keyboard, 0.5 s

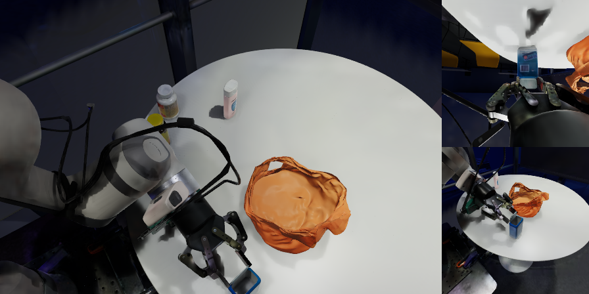R 28 667 140, 60 41 -68, 75 0 66, 52. Camera 770, 0 85 53, 100 0 0

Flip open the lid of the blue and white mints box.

> k3 l3 x11
